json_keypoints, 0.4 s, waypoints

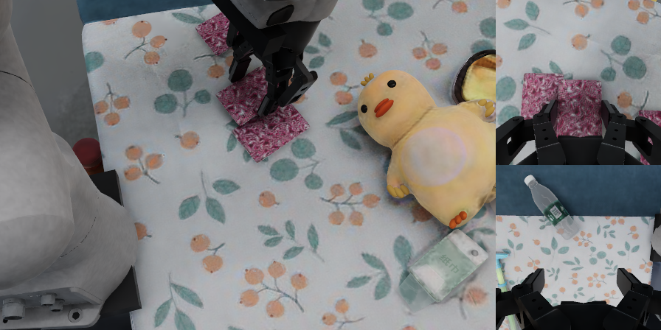R 327 -260 316, 1 0 -100, -100 2 -1, 85. L 251 401 28, -35 -15 -92, -39 92 0, 52. Camera 153 -8 769, 8 38 -92, 97 -23 -1
{"right": {"points": [326.1, -259.9, 436.4, 380.0, -260.5, 317.0, 275.0, -258.7, 315.8]}, "left": {"points": [292.9, 418.9, 138.9, 236.6, 433.8, 28.0, 264.8, 367.4, 28.2]}}

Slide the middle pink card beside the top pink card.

{"left": {"points": [295.0, 437.1, 136.9, 241.0, 446.7, 26.0, 264.1, 391.1, 26.3]}}
